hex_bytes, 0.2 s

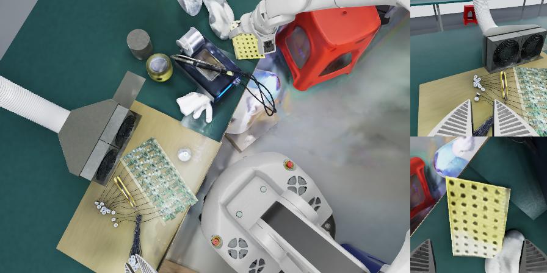R 150 1000 547, -8 94 33, -97 1 -25, 119. L -200 928 -199, -54 53 65, 77 -1 64, 29. Camera 1074, 0 98 17, 100 0 0

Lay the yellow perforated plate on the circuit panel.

80E804904800800800000800800800800800800BFE
